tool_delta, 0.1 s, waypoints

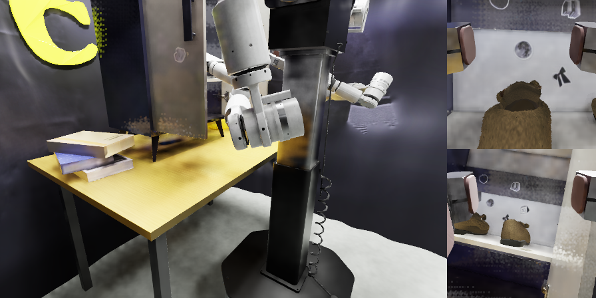R 204 -76 1102, -83 -42 35, 45 -16 88, 101. L -252 -118 1092, -73 -34 59, 63 0 78, 102. Camera 362, 0 31 95, 100 0 0

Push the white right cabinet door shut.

R504504491500499502500 L498499501500499499499
